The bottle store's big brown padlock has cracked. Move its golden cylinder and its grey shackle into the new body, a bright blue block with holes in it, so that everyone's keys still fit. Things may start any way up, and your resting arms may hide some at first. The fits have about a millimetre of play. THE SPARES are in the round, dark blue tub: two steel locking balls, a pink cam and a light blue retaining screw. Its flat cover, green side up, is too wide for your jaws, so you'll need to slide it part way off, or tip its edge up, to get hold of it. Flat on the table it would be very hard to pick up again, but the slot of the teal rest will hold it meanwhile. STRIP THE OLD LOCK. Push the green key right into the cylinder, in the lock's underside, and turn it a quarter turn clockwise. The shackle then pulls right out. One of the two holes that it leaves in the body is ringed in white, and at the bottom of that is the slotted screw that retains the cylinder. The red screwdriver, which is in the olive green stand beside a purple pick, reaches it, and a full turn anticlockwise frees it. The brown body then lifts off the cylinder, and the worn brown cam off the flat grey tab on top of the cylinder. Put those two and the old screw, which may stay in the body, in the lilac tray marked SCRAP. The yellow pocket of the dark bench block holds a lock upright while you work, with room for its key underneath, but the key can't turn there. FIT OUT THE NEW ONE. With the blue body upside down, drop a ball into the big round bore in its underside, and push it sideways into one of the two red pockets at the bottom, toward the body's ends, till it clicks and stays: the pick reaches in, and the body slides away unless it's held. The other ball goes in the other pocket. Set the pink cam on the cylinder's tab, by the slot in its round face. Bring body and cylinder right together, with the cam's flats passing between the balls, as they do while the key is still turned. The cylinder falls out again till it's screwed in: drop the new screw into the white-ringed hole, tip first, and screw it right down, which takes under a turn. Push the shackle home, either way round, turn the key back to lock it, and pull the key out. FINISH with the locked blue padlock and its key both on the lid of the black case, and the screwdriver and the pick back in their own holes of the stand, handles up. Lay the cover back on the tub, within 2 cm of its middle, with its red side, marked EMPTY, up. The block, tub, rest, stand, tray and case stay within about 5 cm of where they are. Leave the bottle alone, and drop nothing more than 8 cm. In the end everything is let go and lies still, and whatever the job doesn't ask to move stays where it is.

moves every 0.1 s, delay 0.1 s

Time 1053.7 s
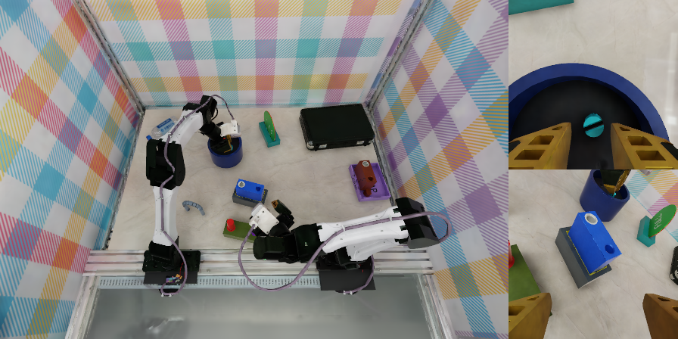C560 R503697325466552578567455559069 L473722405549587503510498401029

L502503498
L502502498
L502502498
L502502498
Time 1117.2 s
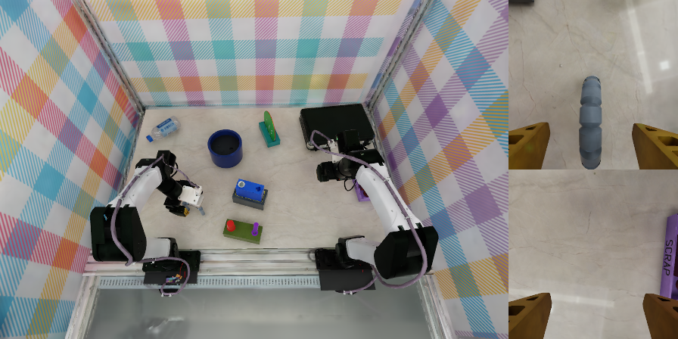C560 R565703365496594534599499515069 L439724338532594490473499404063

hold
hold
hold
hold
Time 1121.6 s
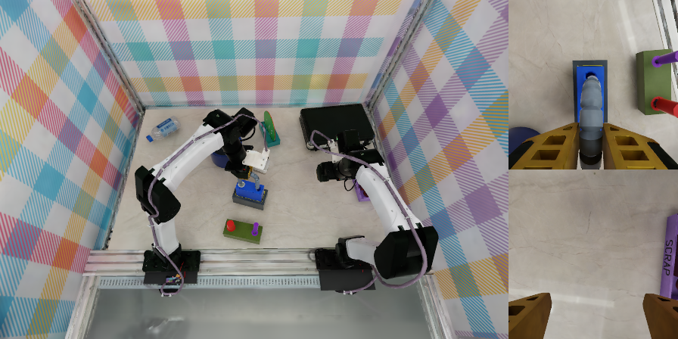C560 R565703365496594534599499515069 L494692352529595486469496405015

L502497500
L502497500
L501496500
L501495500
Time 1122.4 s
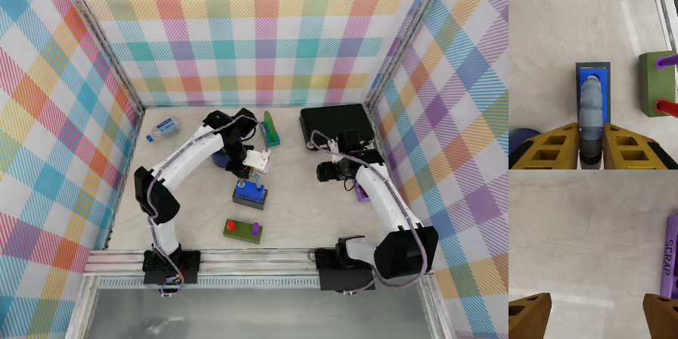C560 R565703365496594534599499515069 L494692352531594488468498405015

hold
hold
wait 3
L500504500
L500506499500499500490
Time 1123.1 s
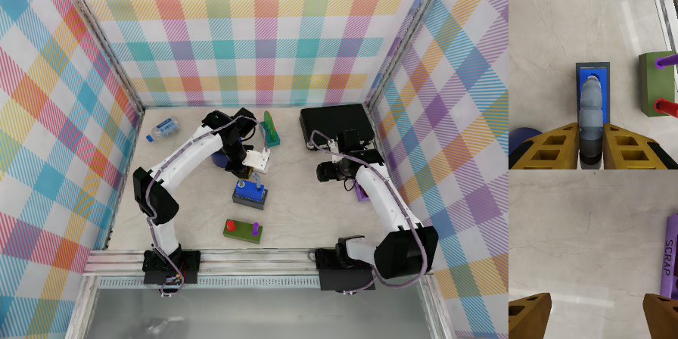C560 R565703365496594534599499515069 L494692352531594488469498405015

L500508499500498500490
L500506500
L502502501
L502499501
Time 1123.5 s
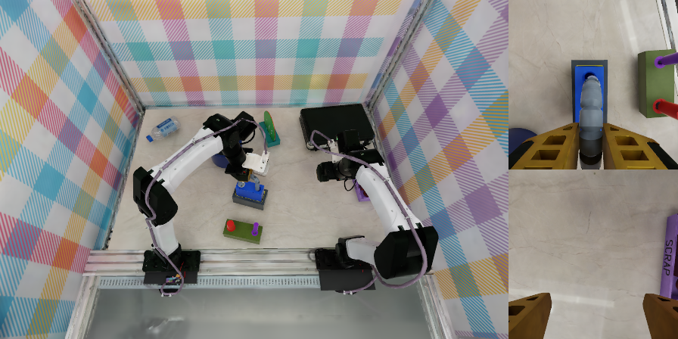C560 R565703365496594534599499515069 L494695351530595487470496405015

L502498501
L502498501
L501498500
L501498500
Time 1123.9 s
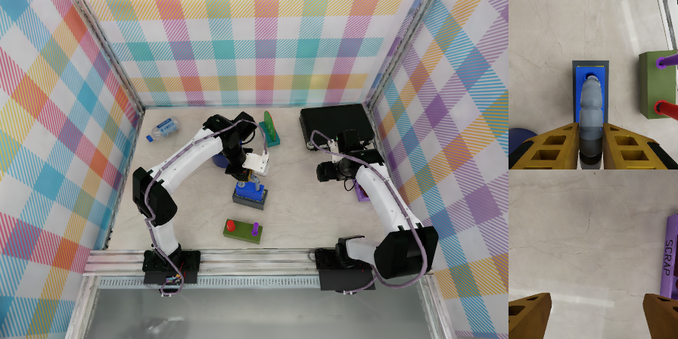C560 R565703365496594534599499515069 L494695352531594488470498405015

L501498500
hold
hold
hold
L501500501
L502501502
L502501502
L501501502
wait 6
L501504501
L501508501
L500513501
L499516500
L499516500
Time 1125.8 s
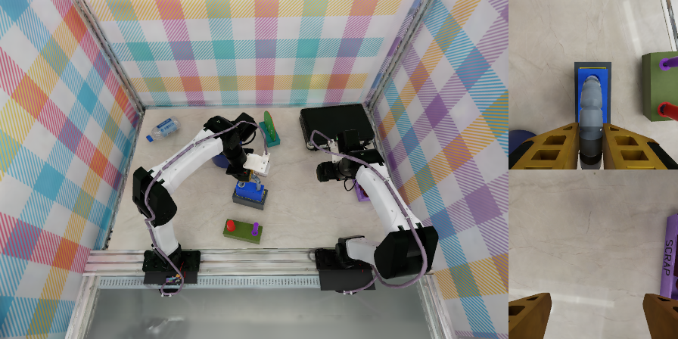C560 R565703365496594534599499515069 L494697352531594488470497405015

L500515501
L500514500
L499512500
L499510500
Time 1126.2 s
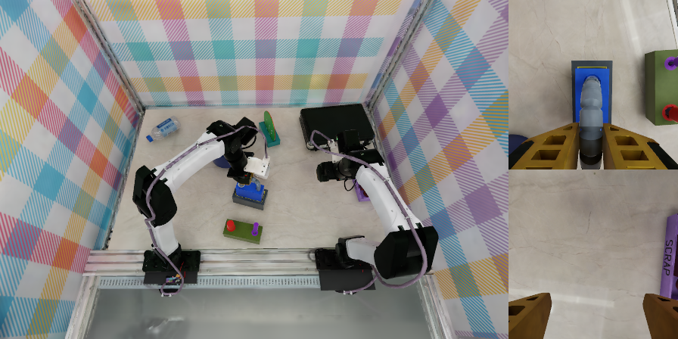C560 R565703365496594534599499515069 L495702352530595487470497405015

L499508500
L499507500
L499507500
L499505500
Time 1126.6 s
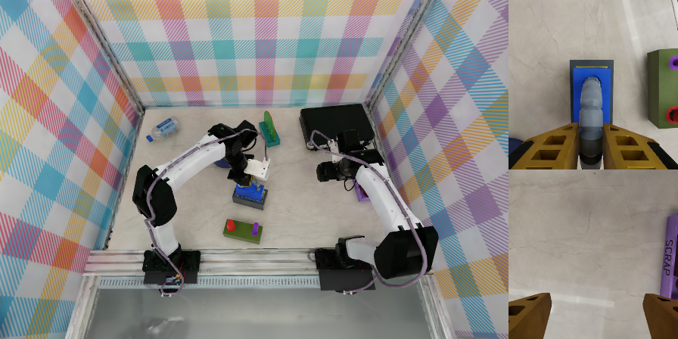C560 R565703365496594534599499515069 L494705352530594488470497405015

L499505500
L499505500
L499505500
L499505500
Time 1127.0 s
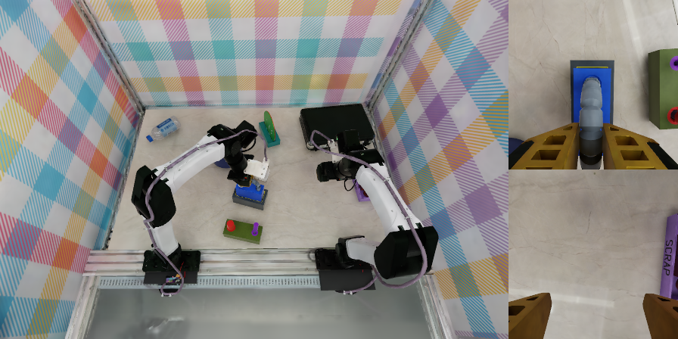C560 R565703365496594534599499515069 L494705352531594488470498405015

L499505500
L499505500
L499505500
L499505500
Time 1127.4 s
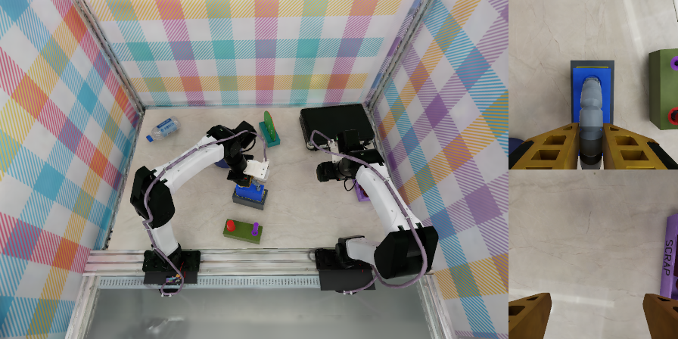C560 R565703365496594534599499515069 L494705352531594489470499405015

L499505500
L500504500
L500504500
L500504500
L500504500
L500504500
L500504500
L500504500499500500526
L500504500499500500526
L500503499499500500520
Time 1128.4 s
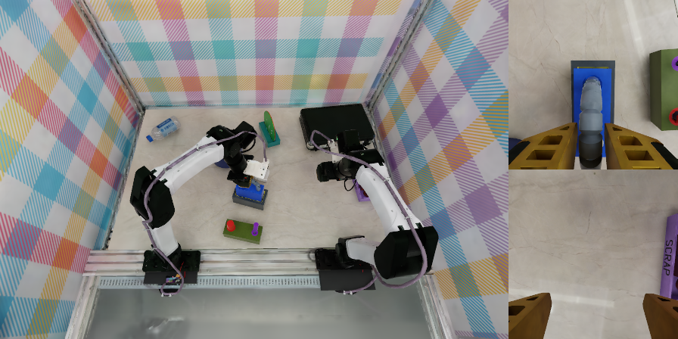C560 R565703365496594534599499515069 L495707352531594489470498405039

L501496500
L500492500
L500492499
L496481500
L493470501
L485456508501501495500
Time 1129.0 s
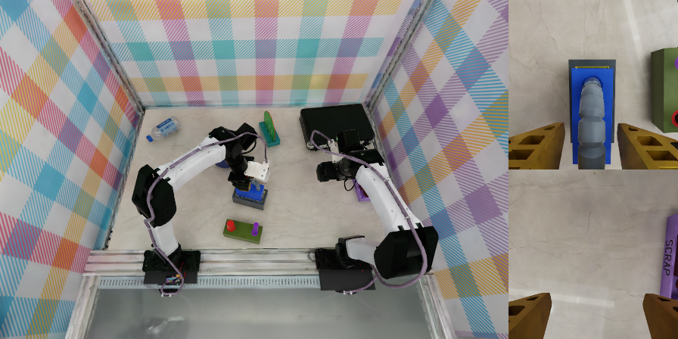C560 R565703365496594534599499515069 L494706353531594488471498404039

L477449514500502491500
L467461515497503486500
L463474512495505483500
L473485502495507485500
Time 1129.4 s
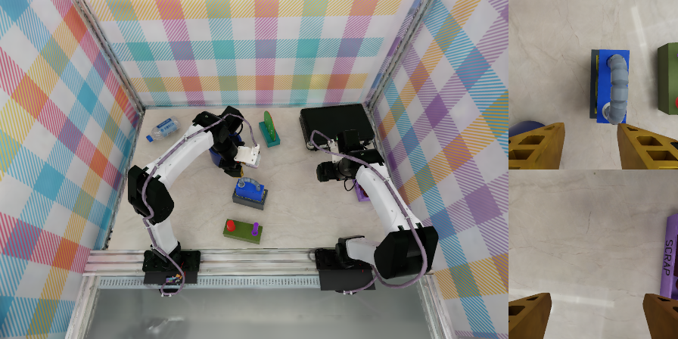C560 R565703365496594534599499515069 L485696362541591490474501404039

L480499493494508483500
L484513487493508481500
L488514486493506484500
L495512491497503483500
